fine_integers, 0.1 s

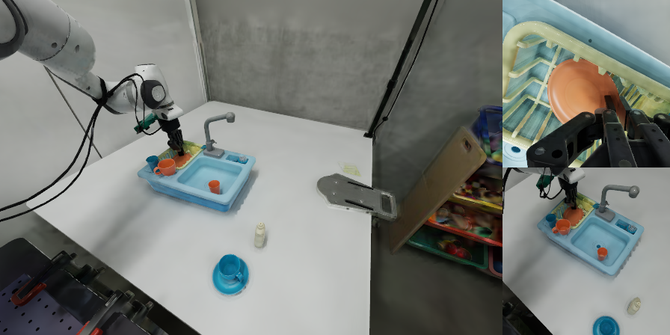R 705 188 88, 0 -14 -99, 86 50 -7, 11. Camera 212 -390 564, 70 34 -63, 43 -90 0
70512,18827,8825,15244,26638,-1874,1133

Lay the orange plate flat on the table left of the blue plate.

69886,18572,9138,15234,26625,-1895,21
